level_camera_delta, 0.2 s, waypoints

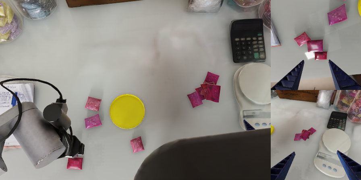R 345 764 155, -31 58 75, 92 0 39, 103. L -200 839 66, 0 100 0, 100 0 -5, 64. Camera 919, 0 96 28, 100 0 0

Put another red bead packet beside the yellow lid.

L496499495500495500501
